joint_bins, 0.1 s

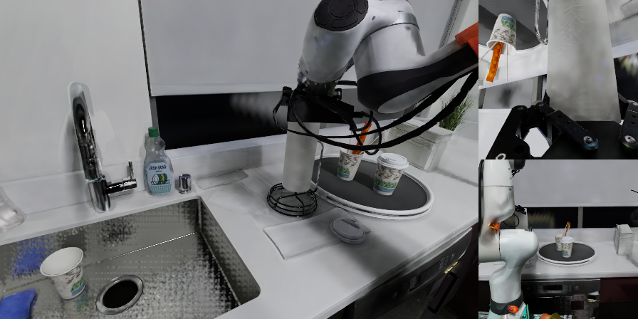R joints 14 6 5 -116 -72 138 99, 681 120 309, 69 -43 -58, 51 86 -3, 81. Camera 131 538 441, 85 -34 -41, -36 -93 4

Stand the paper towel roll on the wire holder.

128 128 128 128 127 128 129 118
